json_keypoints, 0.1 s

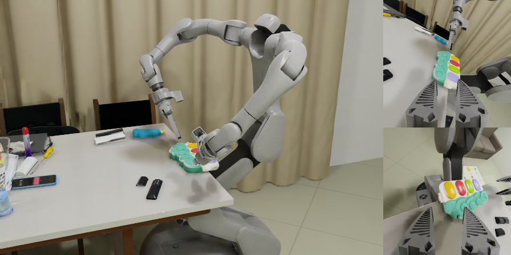R 342 -189 65, -23 51 -83, 35 83 42, 95. L 349 139 89, -18 -83 -53, -90 -9 43, 65. Camera 969 1680 827, -33 -88 -34, -94 35 0
{"right": {"points": [369.7, -251.0, 164.7, 322.1, -237.1, 41.3, 362.7, -141.4, 89.6]}, "left": {"points": [369.8, 238.0, 152.7, 310.5, 135.1, 106.9, 386.8, 142.4, 70.4]}}

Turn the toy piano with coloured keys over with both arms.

{"right": {"points": [366.6, -266.9, 156.0, 306.5, -244.2, 39.3, 363.6, -154.5, 84.6]}, "left": {"points": [363.0, 238.3, 147.6, 306.4, 132.0, 106.0, 380.6, 143.2, 64.7]}}
